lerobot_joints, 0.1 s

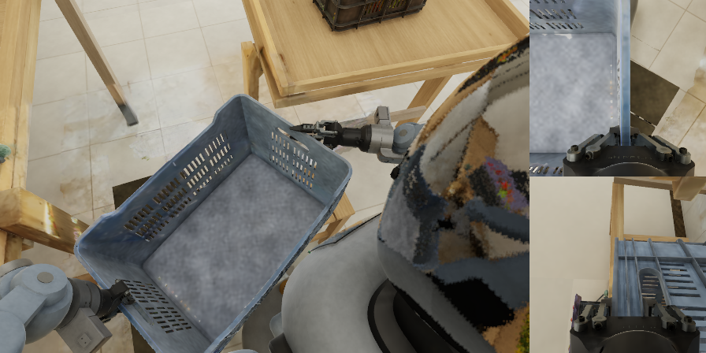R joints 1 7 -80 113 143 -4 -39, 418 -156 383, 63 77 -8, -1 -9 -100, 41. L joints 67 36 -3 -126 27 -31 25, 259 377 312, 3 -8 -100, -28 96 -8, 10. Camera 69 142 1042, 38 -23 -90, -51 -86 0
{"right_j1.pos": 0.9, "right_j2.pos": 7.5, "right_j3.pos": -80.2, "right_j4.pos": 112.7, "right_j5.pos": 143.1, "right_j6.pos": -3.9, "right_j7.pos": -38.7, "right_grip.pos": 40, "left_j1.pos": 66.7, "left_j2.pos": 35.9, "left_j3.pos": -2.6, "left_j4.pos": -125.8, "left_j5.pos": 26.6, "left_j6.pos": -31.1, "left_j7.pos": 25.4, "left_grip.pos": 10}

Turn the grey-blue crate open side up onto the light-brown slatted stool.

{"right_j1.pos": -17.0, "right_j2.pos": 8.5, "right_j3.pos": -73.8, "right_j4.pos": 108.5, "right_j5.pos": 144.4, "right_j6.pos": 0.7, "right_j7.pos": -52.1, "right_grip.pos": 20, "left_j1.pos": 76.9, "left_j2.pos": 38.9, "left_j3.pos": -16.4, "left_j4.pos": -127.9, "left_j5.pos": 24.0, "left_j6.pos": -27.0, "left_j7.pos": 31.2, "left_grip.pos": 0}
